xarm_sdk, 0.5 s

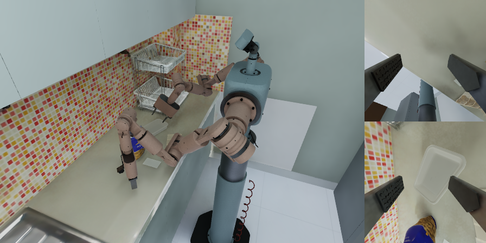R 558 -120 122, 55 -13 -82, -83 -9 -54, 82. L 424 418 117, 0 0 -100, 68 -74 0, 82. Camera -70 995 951, 31 -76 -56, -93 -38 0
right.set_servo_cartesian([557.6, -120.0, 122.2, -146.6, -9.0, -89.5])
right.set_gripper_position(846)
left.set_servo_cartesian([423.7, 417.8, 117.0, 179.8, -0.1, 42.6])
left.set_gripper_position(845)

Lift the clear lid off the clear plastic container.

right.set_servo_cartesian([543.0, -117.7, 100.7, -142.6, -5.1, -97.1])
left.set_servo_cartesian([423.7, 417.8, 117.0, 179.7, -0.1, 42.7])
